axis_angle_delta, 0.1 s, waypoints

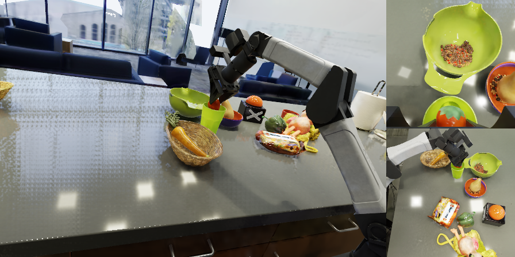R 534 170 130, 59 19 -79, 30 -95 0, 41. Camera -133 549 344, 83 -39 -40, -33 -92 21

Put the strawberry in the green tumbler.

position: 1.0 0.5 -3.2; rotation: -0.20 0.98 0.00 1.1; gripper: 3.4
